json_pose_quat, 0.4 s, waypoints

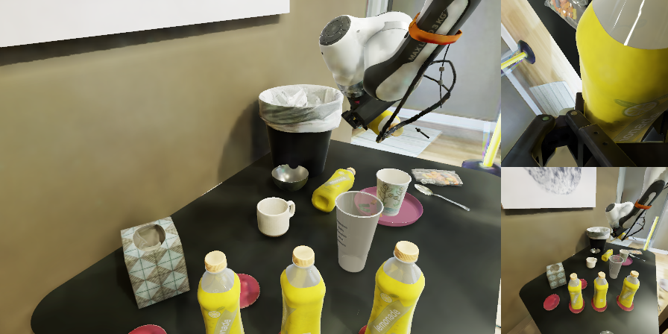R 539 -287 254, -4 -69 -73, 52 61 -60, 61. Camera 219 573 564, 61 -65 -46, -75 -66 -5
{"arm": {"position": [0.539, -0.287, 0.254], "rotation": [0.080, 0.257, 0.893, -0.361], "gripper": 0.061}}

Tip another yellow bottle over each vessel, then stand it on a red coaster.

{"arm": {"position": [0.522, -0.215, 0.274], "rotation": [0.055, 0.339, 0.896, -0.280], "gripper": 0.021}}
